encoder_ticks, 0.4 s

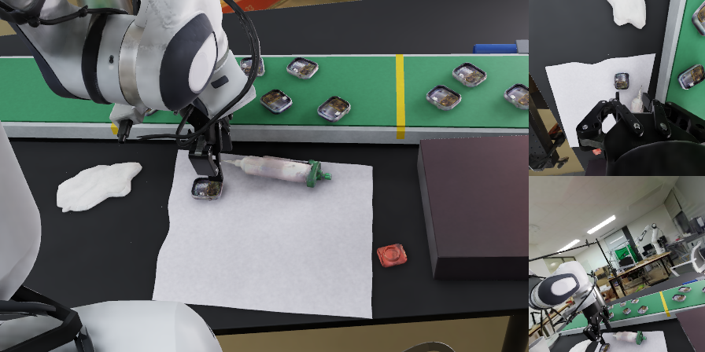R joints 14 18 -13 -142 15 160 82, 481 -6 56, 3 1 -100, 100 -8 3, 56. Camera -123 -204 748, 63 14 -76, 9 -99 -11
2207,2248,1905,434,2215,3872,2983,56

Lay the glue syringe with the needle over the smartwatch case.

2148,2275,1876,490,2211,3817,2965,64
